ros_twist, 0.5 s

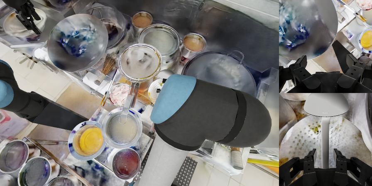R 527 -181 93, 41 16 -90, 36 -93 0, 38. L 337 443 499, 1 0 -100, -66 -75 -1, 85. Camera 140 -200 929, 32 19 -93, 51 -86 0

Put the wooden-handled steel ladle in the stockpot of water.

right_twist: {linear: {x: 0.003, y: 0.001, z: -0.010}, angular: {x: 0.00, y: 0.00, z: 0.00}}
right_gripper: {position: 0.038}
left_twist: {linear: {x: 0.000, y: 0.000, z: 0.000}, angular: {x: 0.00, y: 0.00, z: 0.00}}
left_gripper: {position: 0.085}
